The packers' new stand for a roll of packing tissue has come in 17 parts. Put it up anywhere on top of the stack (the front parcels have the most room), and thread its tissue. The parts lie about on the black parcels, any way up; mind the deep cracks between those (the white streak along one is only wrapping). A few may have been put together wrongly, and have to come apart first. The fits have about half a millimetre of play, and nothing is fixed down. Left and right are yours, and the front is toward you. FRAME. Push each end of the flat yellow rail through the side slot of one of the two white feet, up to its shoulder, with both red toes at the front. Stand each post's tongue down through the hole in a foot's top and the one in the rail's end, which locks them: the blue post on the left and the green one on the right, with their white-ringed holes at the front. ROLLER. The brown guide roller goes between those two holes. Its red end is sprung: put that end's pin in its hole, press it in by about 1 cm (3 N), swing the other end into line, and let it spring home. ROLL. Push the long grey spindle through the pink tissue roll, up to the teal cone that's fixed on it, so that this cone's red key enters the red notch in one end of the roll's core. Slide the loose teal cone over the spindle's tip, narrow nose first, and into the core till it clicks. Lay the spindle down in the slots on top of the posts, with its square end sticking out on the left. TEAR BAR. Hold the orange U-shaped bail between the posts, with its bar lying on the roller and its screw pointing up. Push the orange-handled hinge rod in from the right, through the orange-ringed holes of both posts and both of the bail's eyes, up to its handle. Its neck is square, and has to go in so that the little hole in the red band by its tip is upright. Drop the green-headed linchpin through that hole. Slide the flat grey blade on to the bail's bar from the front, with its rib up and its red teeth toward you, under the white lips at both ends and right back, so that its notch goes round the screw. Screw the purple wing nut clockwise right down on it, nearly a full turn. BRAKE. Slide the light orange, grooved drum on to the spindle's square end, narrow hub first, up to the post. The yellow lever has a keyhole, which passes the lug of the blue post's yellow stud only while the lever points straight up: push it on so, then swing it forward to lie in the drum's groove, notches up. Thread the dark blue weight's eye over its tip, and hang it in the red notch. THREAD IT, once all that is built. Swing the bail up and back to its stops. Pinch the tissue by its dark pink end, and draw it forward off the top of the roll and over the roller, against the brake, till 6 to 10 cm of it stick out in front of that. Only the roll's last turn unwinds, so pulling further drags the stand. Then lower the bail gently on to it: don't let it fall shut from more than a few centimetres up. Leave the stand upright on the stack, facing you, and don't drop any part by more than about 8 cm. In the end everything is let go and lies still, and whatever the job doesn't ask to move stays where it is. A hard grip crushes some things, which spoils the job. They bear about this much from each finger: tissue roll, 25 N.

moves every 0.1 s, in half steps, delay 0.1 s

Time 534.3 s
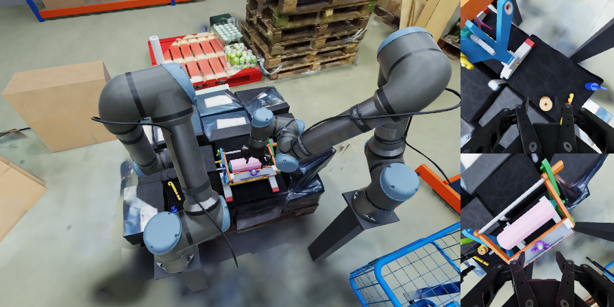C553 R524724403500600501591501457070 L446758411519598493437506423062

L477524508505510510500
L479524509504510509500
L479522509504510507500
L483520508504508507500
L484518506504508507500
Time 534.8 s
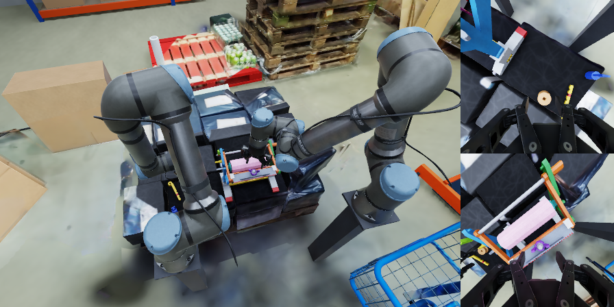C553 R524724403500600501591501457070 L441763413512599495431505428062

L489514503503506505500
L493514502501506504500
L493512504501504504500
L493516504503506505500
L493514504503506505500
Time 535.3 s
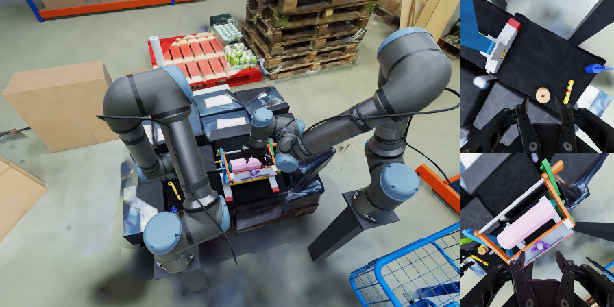C553 R524724403500600501591501457070 L438766414507600497428503431062

L493514502503506505500
L493510502
L495510503501504502500
L496510501
L496510501501504502500
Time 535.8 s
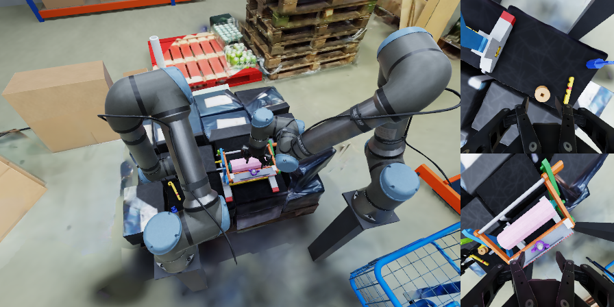C553 R524724403500600501591501457070 L437769415505600498425502434062

L496508501
L495506503501502502500
L498506501501502502500
L498506501
L498506501501502502500
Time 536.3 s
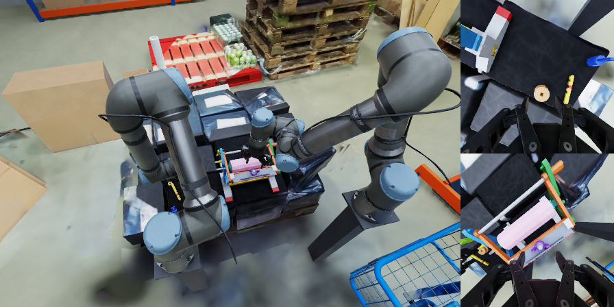C553 R524724403500600501591501457070 L436770415503600499424502435062

L498506499
L498506501501504502500
L499506502
L498504501
L498504501499502502500
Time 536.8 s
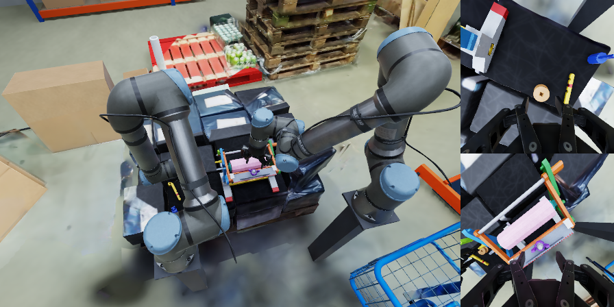C553 R524724403500600501591501457070 L435771415502600500423502436062

L498504501
L498506501501502502500
L498506501
L498504499
hold
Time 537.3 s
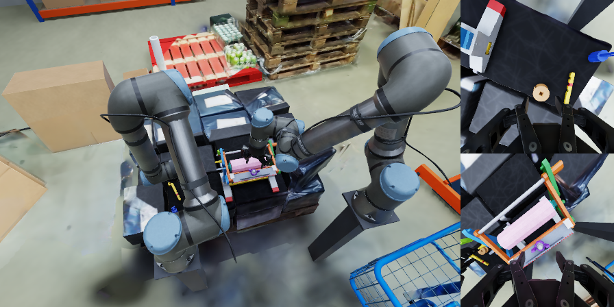C553 R524724403500600501591501457070 L435772416501600501422501437062

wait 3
L500500500500486500500
L500498500498470499500
L500498500498458499500
L501498502498458501500
L501498502499460502500
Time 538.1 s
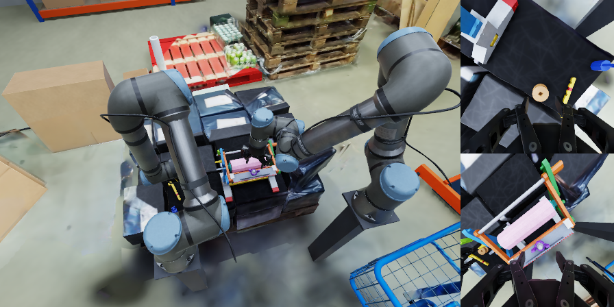C553 R524724403500600501591501457070 L435772415501600500435500424062

L501498502500460500500
L500498500500474500500
L502498501500488500500
L500500500
hold
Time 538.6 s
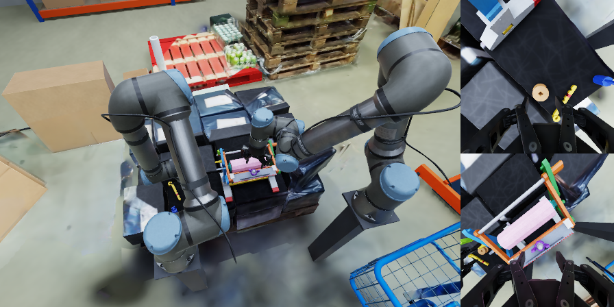C553 R524724403500600501591501457070 L435772415500600499453500412062

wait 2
L502512501
L502522501500502500500
L502530501
L500526500
L500524500501502498500
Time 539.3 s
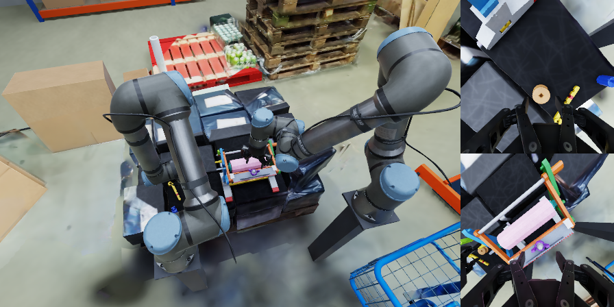C553 R524724403500600501591501457070 L435776416500600500452500412062

L500522500
L500522500
L502520501
L502516501
L502514501
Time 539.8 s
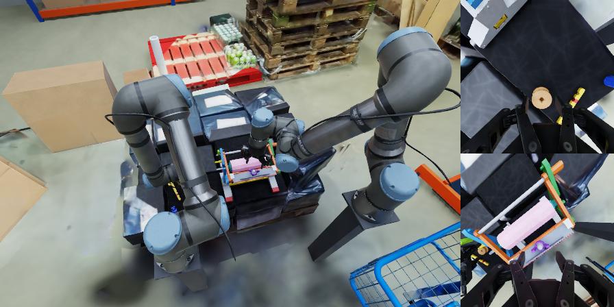C553 R524724403500600501591501457070 L435781416501600500451500413062

L500512500500502500500
L500512500
L500510500
L501510498
L501510498
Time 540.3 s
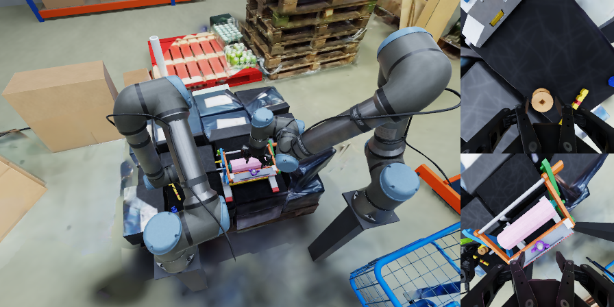C553 R524724403500600501591501457070 L435783416501600500450500413062

L500510500
L500508500
L500506500
L500506500
L500506500
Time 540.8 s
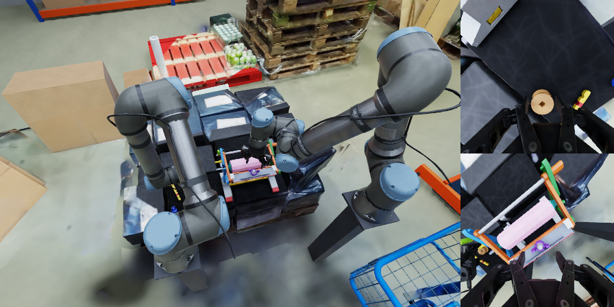C553 R524724403500600501591501457070 L435785416501600500450500413062

L500506500
L500506500
L500506500
L500506500
L502506499
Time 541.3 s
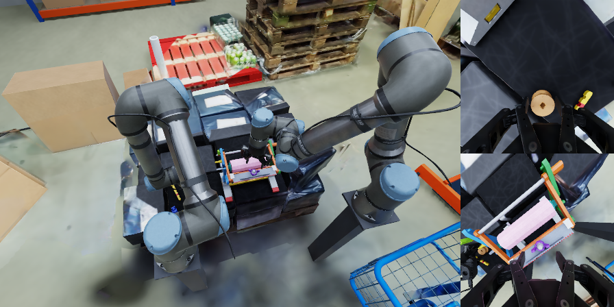C553 R524724403500600501591501457070 L435786416501600500450500413062

L502506501
L500506500
L500506500
L501504498
hold
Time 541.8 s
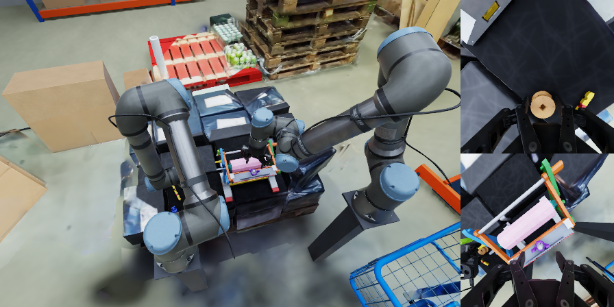C553 R524724403500600501591501457070 L435787416501600500450500413062

hold
hold
L500502500500500500460
L500502500500500500460
L500500500500500500460
L500500500500500500460
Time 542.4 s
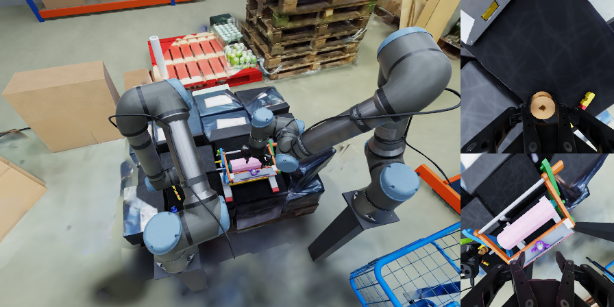C553 R524724403500600501591501457070 L435788416501600500450500413047

L500500500500500500460
L500500500500500500460
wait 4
L500488500
L500476500
L500478500
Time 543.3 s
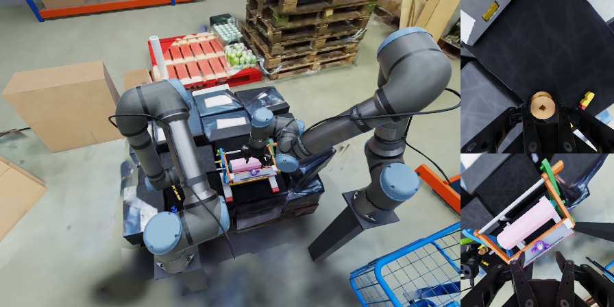C553 R524724403500600501591501457070 L435787416501600500450500413047

L500478500
L500474500
L500466500
L500466500
L500480500
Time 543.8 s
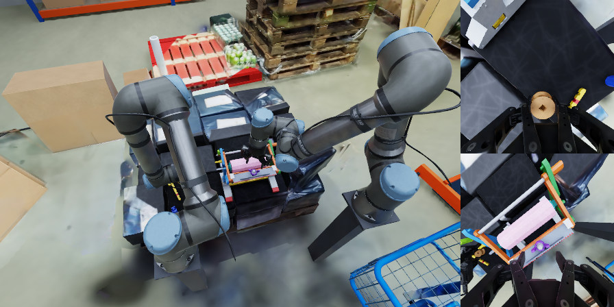C553 R524724403500600501591501457070 L435781416501600500450500413047

L500478500
L500476500
L500466500
L500466500
L500478500
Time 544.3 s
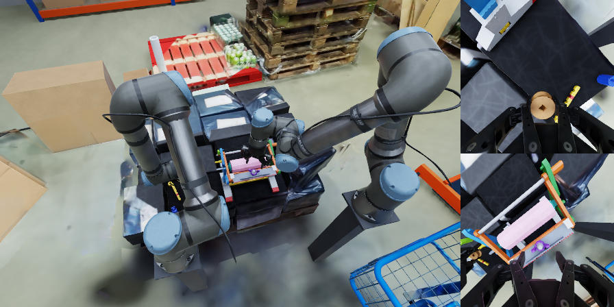C553 R524724403500600501591501457070 L435775416501600500450500413047

L500490500
hold
hold
hold
R506494502496486505460 L504496499496492486490
R511486505490472512460 L509492496489484474490
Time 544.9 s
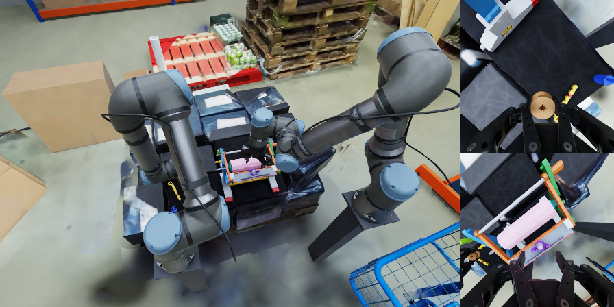C553 R524724403500600501591501458070 L435773415502600499451500413047

R518484509489460518460 L513486498486478463490
R522488510489460518460 L516484496485478465490
R526494512493462519463 L516480496487478465490
R528498512493464517471 L516480496487478467490
R521500508496476513482 L509486498492486477490
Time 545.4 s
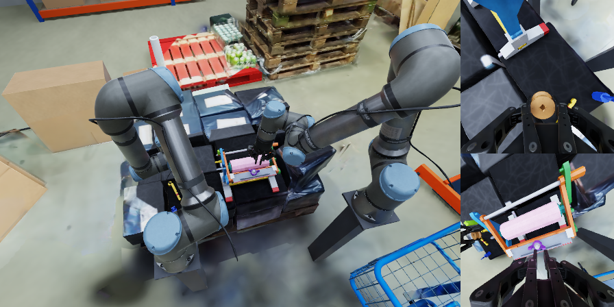C553 R529721406488599492598511485010 L439770414529595491466502406047

R521502508497476512500 L509486498493488479490
R523504509498476514500 L511484497492488477490
R524504511498474514500 L511482497490486476490
R524506511500478515500 L511482497492486477490
R524506511500476515500 L514482496492486477490
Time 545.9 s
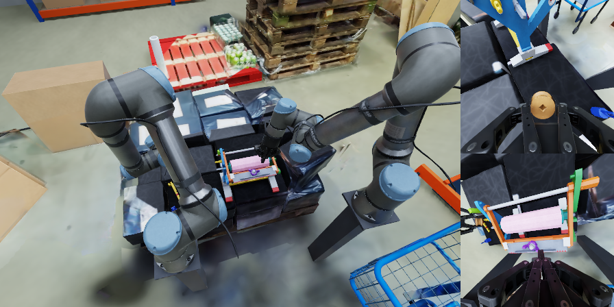C553 R534722408479597486598521505000 L441766413547587488476500403047

R526510512499476516500 L513482498493484475490
R526512510502476515500 L513482498490486476490
R528514510502478515500 L514482496490486476490
R528514512504476516500 L516482494490486476490
R518510509501484511500 L511488497494490486490
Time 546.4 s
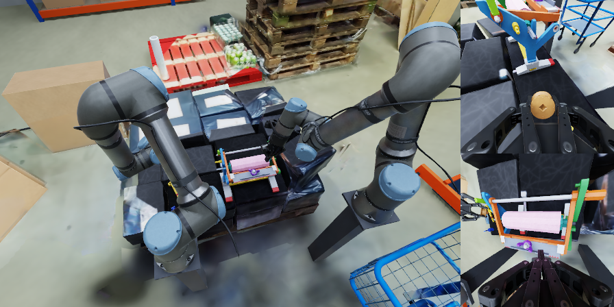C553 R539724410470594483592533523000 L445762412564576489487496401047

R519510507503486511500 L511488497494490486490
R521512508503484511500 L511486497494490484490
R528516510504478516500 L516482496492486477490
R519512507503484511500 L511488497494490484490
R519512507503486511500 L513488498494490484490
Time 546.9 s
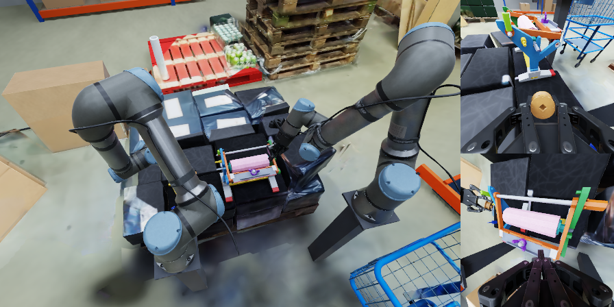C553 R544726413463591480583542536000 L448758411575566491495492400047

R520514510505484512500 L513486498493490481490
R528518512506480516500 L518484497492488477490
R521514508505484512500 L513488498494490484490
R519514507505486512500 L513488498494490484490
R519516507507484512500 L516486496493488481490
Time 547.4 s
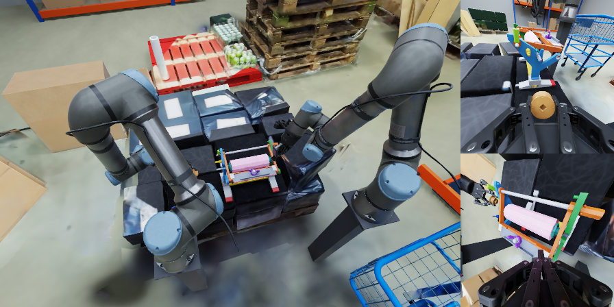C553 R549729415456588479574548548000 L451755410584554495502487401047

R526520510508480517500 L518484497490486476490
R519514507507486512500 L515488498492490483490
R519514507507486512500 L515490498492490483490
R519516507509486513500 L517488499493490481490
R524522511510480517500 L519484499492486477490
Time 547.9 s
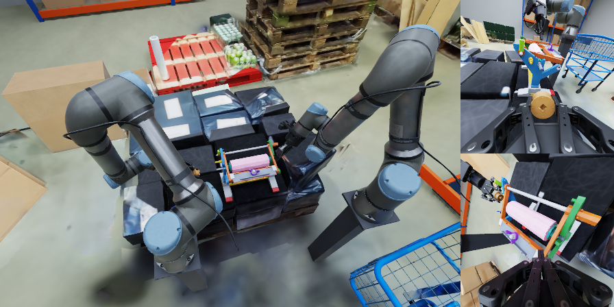C553 R553732417450584478562552559000 L454752410591541499508480402047

R517516507507486512500 L515488500494490484490
R517516507507486512500 L515490500494490484490
R517518507511486513500 L519490499493490481490
R522524510514482516500 L523486498490486476490
R513516506509488511500 L515492500494490486490
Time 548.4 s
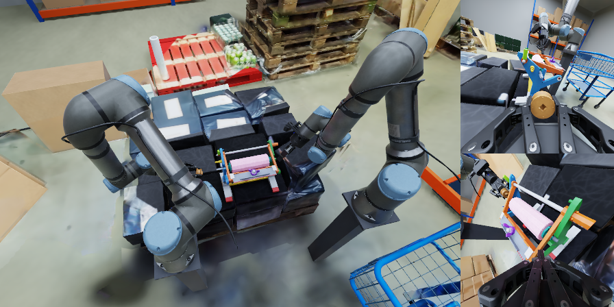C553 R557736419443579478547554570000 L458749410596526506513473405047

R513516506509488511500 L516492501494490484490
R515518506511486513500 L520492502493488481490
R520524510514482516500 L525488501491486474490
R518524509513482518500 L525490501489484474490
R516526511517482520500 L527490501489484474490
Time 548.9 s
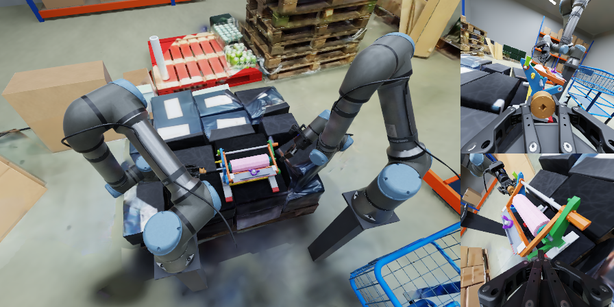C553 R561740421437574478532551580000 L463747410598512514518465408047

R514524508516484517500 L526492503490486476490
R512524508518482518500 L516496502496492486490
R510524509520482518500 L506500502
R510524507518484518500
R507522506516486515500
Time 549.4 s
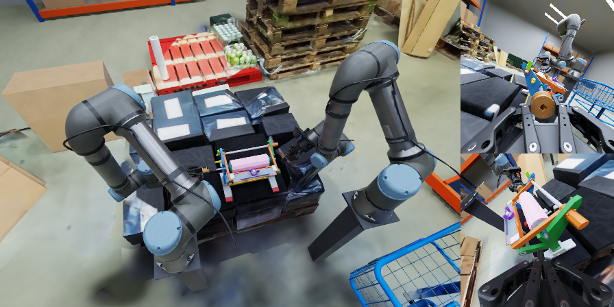C553 R564745423429568479513542590000 L467745410598500521520458411047

R507522506516486515500
R505524505518486516500
R505522505518486516500
R501520504516488515500
R501518504517488513500
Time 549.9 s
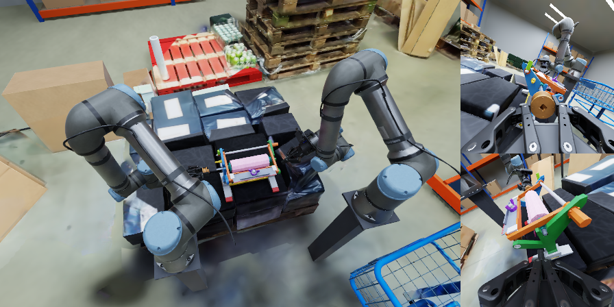C553 R565750424424561480499530595000 L467745410598500521520458411047

R499516502514492510500
R499514502514492510500
R498514499512492510500
R498514499512492510500
R498512499510494507500
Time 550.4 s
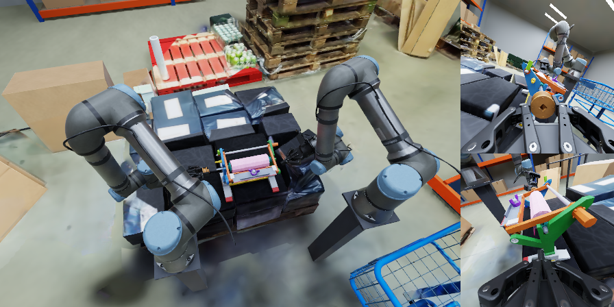C553 R565753425420557481490519598000 L467745410598500521520458411047

R498510501509496507500
R498510501509496507500
R498508501505496504500
R498508499505496504500
R498506499505496504500
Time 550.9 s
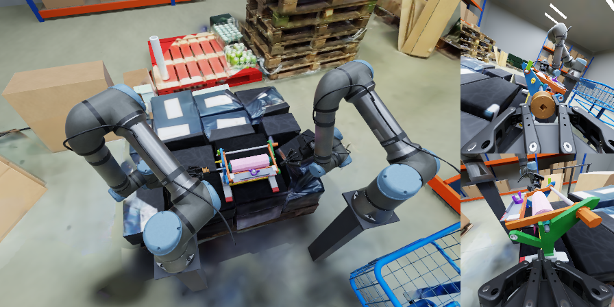C553 R564755425418554481486512598000 L467745410598500521520458411047

R498506499507496506500
R498506499505496504500
R498506499505498504500
R498506501505498504500
R498506499505498504500
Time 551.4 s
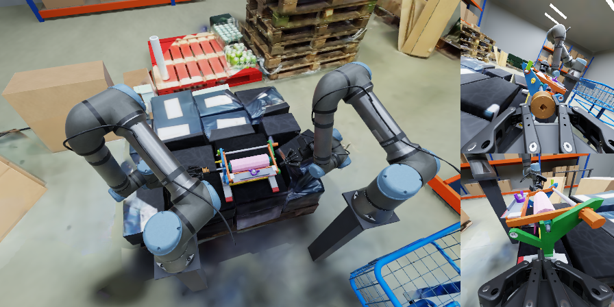C553 R564756425417552482483507598000 L467745410598500521520458411047

R496506499505496504500
R496506499505496504500
R496506499505496504500
R498506499505498504500
R498506499505498504500
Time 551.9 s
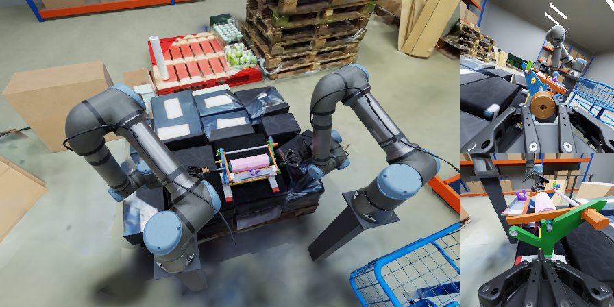C553 R563757425416551482480502598000 L467745410598500521520458411047

R498506499
R498504499
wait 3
R496500499 L508500502
R492500498 L514500502502500501490
R490500497 L518500503
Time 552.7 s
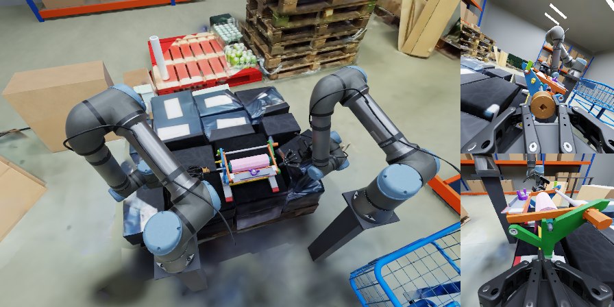C553 R562758425415550482480500598000 L468745410598500521520458411047

R490500497 L516500502
R492500500 L513500504502502501490
R494500500 L510500501
R496502501 L508500502
R496502499 L508498502502500501490
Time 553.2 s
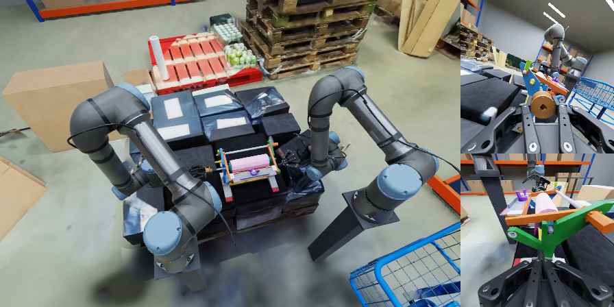C553 R561758425415550482480500598000 L471746411598500521519460411047

R494502498 L510498503
R494500498 L510498503
R494500498 L508500502
R496502499 L506500502
R496502499 L506500502502500501490
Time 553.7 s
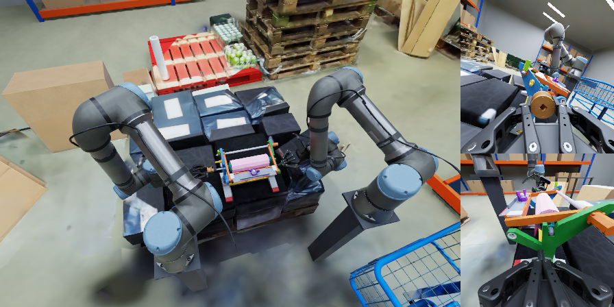C553 R560758424415550482480500598000 L473745411598500521519460410047

L506498502
R496500501 L506498502
L506500502
R496500499 L503500503
R498500499 L503500503501500502490
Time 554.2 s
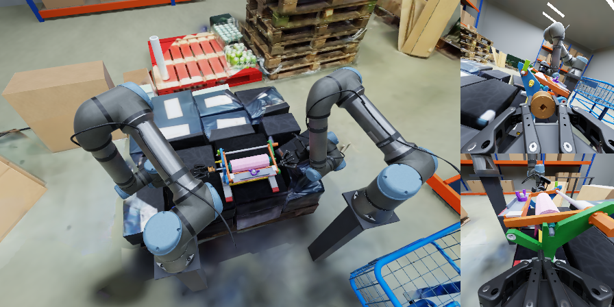C553 R559758424415550482480500598000 L474745411598500521519461410047

R496500499
R496502499
R494502498
R496502501
R496500501
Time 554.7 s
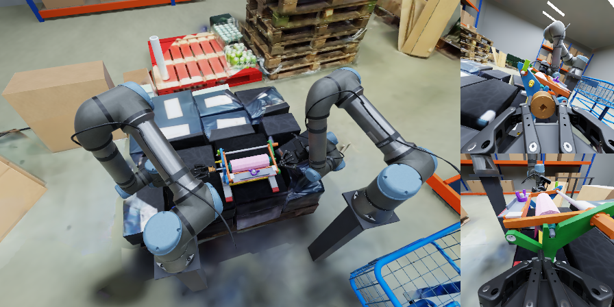C553 R558758424415550482480500598000 L475746412598501521519462410047

R496500501
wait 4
L502500501
L504500499
L506500500
L506500500
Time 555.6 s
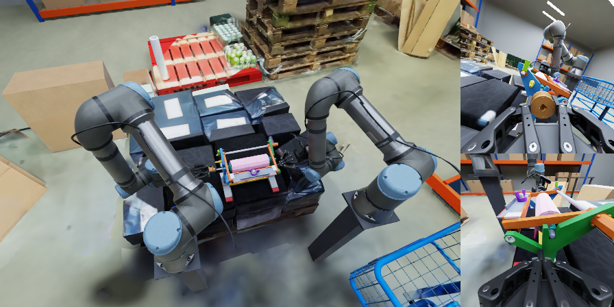C553 R557758424415550482480500598000 L475745412598501521519462410047

L504500501498500499490
hold
hold
hold
hold
